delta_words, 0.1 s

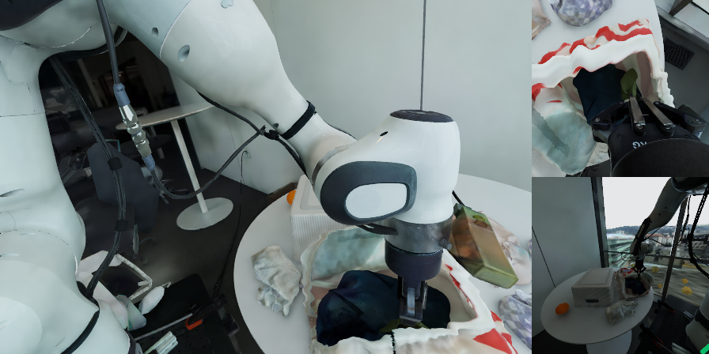R 160 437 312, -2 100 -1, -43 -2 -90, 9. Camera 556, -8 40 92, 98 20 0

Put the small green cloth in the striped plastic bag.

R right 1 down 3 away 1 tipaway 1 ccw 2 tipright 1 open 35
